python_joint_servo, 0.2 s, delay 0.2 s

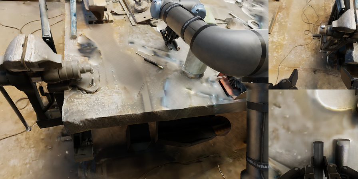R joints -95 -140 -58 -72 90 -6, 782 -519 21, 0 0 -100, 0 -100 0, 20. L joints -45 -53 -111 -86 70 41, 375 366 369, 46 -3 -89, 1 -100 3, 87. Camera 76 0 699, 52 -28 -81, -29 -95 14
right.servo_j([-1.667, -2.435, -1.011, -1.265, 1.571, -0.104])
right.gripper.move(0.020)
left.servo_j([-0.779, -0.934, -1.945, -1.503, 1.216, 0.709])
left.gripper.move(0.087)

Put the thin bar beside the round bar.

right.servo_j([-1.667, -2.440, -1.013, -1.259, 1.571, -0.105])
right.gripper.move(0.000)
